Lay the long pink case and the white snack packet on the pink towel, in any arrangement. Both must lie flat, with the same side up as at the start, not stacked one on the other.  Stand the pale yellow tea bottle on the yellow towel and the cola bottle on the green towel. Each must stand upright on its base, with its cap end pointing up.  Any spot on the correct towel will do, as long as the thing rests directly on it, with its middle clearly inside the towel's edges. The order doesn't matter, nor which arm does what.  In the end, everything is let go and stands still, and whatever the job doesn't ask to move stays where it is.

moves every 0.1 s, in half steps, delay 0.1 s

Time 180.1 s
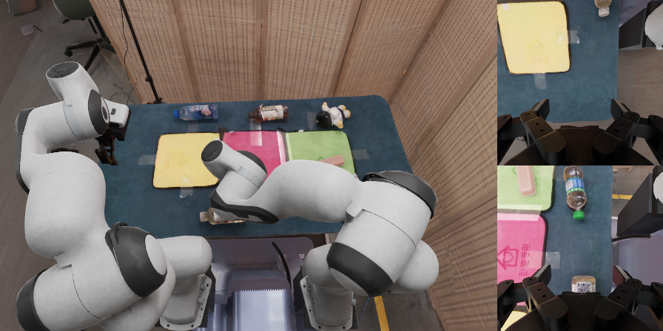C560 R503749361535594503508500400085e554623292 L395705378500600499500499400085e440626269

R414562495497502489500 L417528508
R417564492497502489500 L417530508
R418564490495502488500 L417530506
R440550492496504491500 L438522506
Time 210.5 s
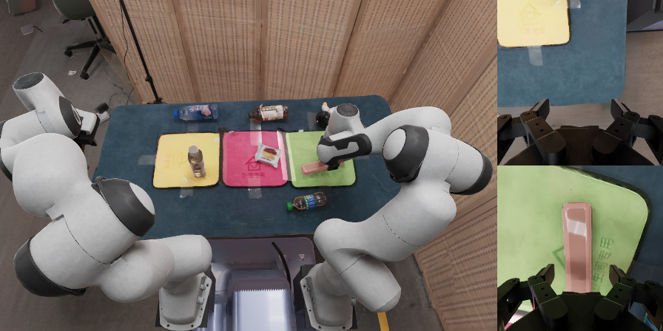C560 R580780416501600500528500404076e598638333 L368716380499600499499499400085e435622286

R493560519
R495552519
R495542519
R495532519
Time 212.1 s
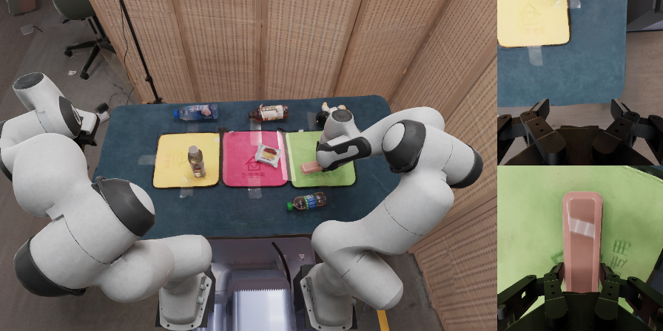C560 R579790418500600499529499404048e601644340 L368716380499600499499499400085e435622286

R492452492500502500460
R482426489500504500460
R461414483498506499490
R449412474497506497490
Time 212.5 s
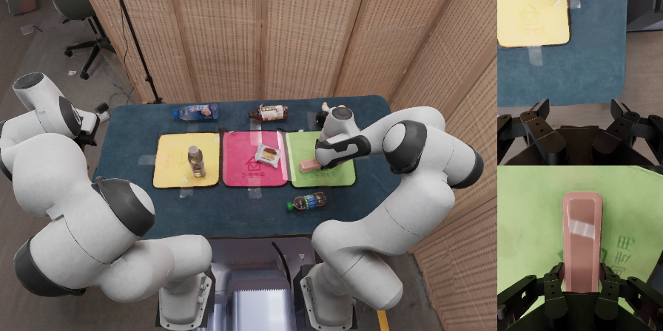C560 R577786420498600501527501404048e601643339 L368716380499600499499499400085e435622286

R436424462495506495490
R428438453495508495490
R425452450495510495490
R424462452493512494490
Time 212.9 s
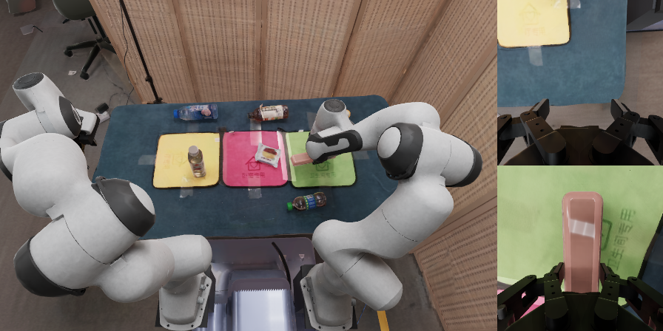C560 R564777420497600502523502403048e594638336 L368716380499600499499499400085e435622286

R421468455494512492490
R421472457496512493490
R420476459496512493490
R422478460495512495490
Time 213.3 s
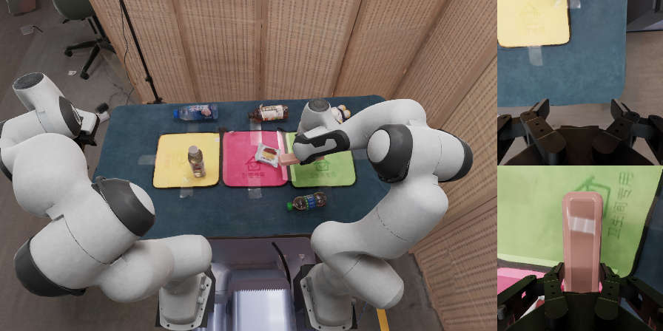C560 R550774417498600501518502402048e587636336 L368716380499600499499499400085e435622286

R423482462495514495490
R423484464495514495490
R423488464496514493490
R424490469496512493490
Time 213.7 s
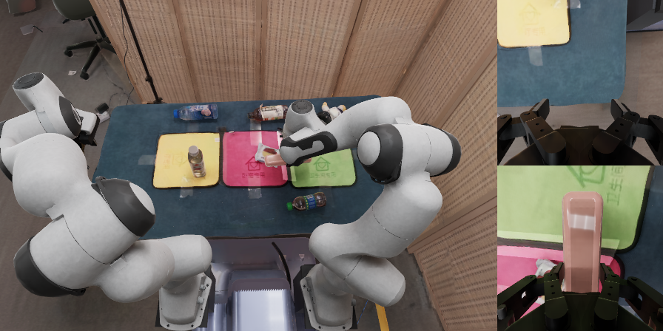C560 R538774415497600501513501401048e583635337 L368716380499600499499499400085e435622286

R424492473498512493490
R425494477498512493490
R427500480497512495490
R424504481497512495490
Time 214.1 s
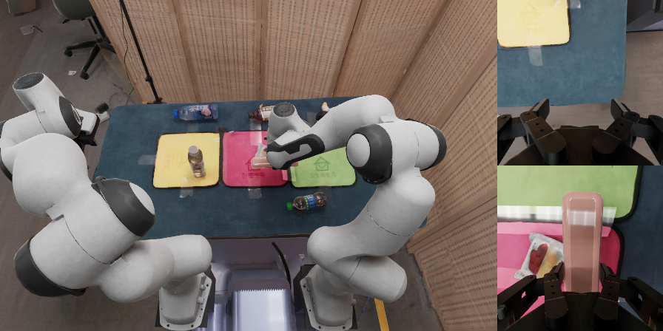C560 R524774411498600501507501400048e577635339 L368716380499600499499499400085e435622286

R424512483497512495490
R424516483497512495490
R423524485497512495490
R425528487495510496490
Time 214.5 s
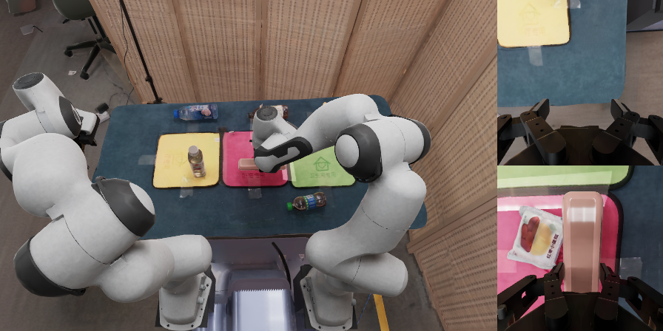C560 R511775409499600501501501400048e571637342 L368716380499600499499499400085e435622286

R450522492497508497490
R462528496497506497490
R474532497497506495490
R478534498497506495490
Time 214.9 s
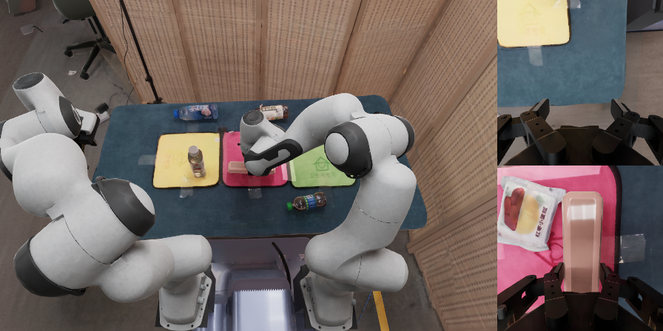C560 R501780407499600500497500400048e566641347 L368716380499600499499499400085e435622286

R482526497
R490524499
R498522501
R504520501
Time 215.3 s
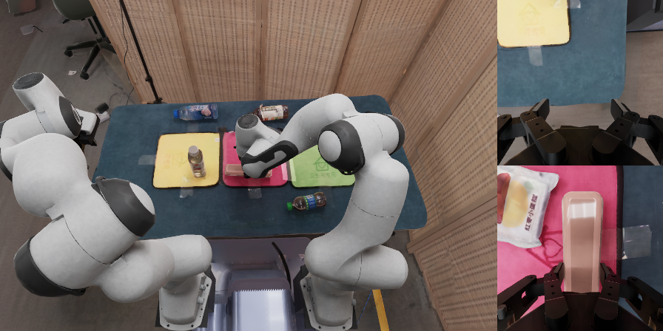C560 R498785407500600499495499400048e564644351 L368716380499600499499499400085e435622286

R504516501
R502512501
R499512502
R499510502
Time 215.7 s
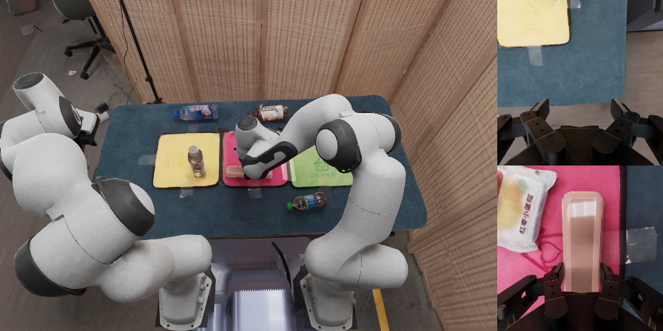C560 R499788407501600499495499400048e563646353 L368716380499600499499499400085e435622286

R498510499
R498508499
hold
hold
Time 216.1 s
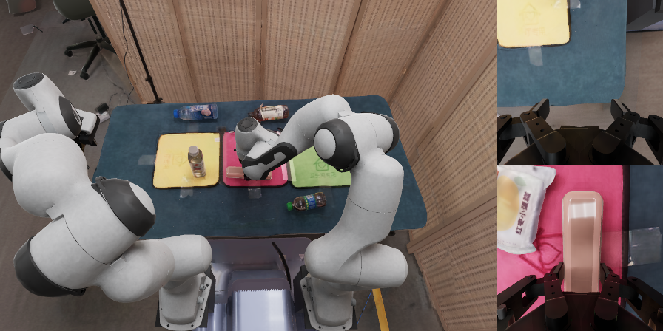C560 R499790407501600499495499400048e563647353 L368716380499600499499499400085e435622286

hold
hold
R498498499501500502518
R496494499501500502518
R496494499501498502518
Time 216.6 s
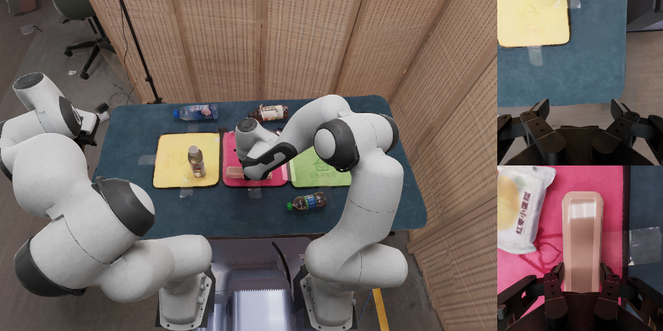C560 R498790407501600499494499400054e563647354 L368716380499600499499499400085e435622286

R499494498500498500512
R499482498
R499470498
R501448498
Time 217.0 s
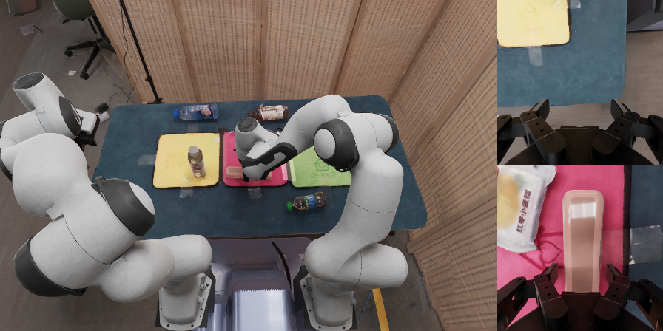C560 R498789408500600499495500400066e563647353 L368716380499600499499499400085e435622286

R502426494
R522412481499498496519
R543404471499494489519
R569412455497492481516
